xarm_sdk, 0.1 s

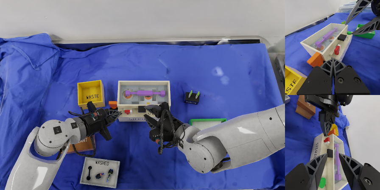R 334 -2 125, 60 63 -49, 64 -1 77, 33. L 342 107 79, 46 -67 -58, -85 -51 -8, 0. Camera 115 21 825, 37 0 -93, -1 -100 0
right.set_servo_cartesian([334.4, -2.0, 125.4, 122.7, -24.3, 121.6])
right.set_gripper_position(314)
left.set_servo_cartesian([341.6, 107.3, 78.6, -172.5, -54.0, -65.0])
left.set_gripper_position(0)

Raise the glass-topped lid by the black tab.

right.set_servo_cartesian([334.4, -2.0, 125.4, 122.8, -24.3, 121.6])
right.set_gripper_position(322)
left.set_servo_cartesian([341.2, 108.3, 76.6, -172.9, -53.8, -64.5])
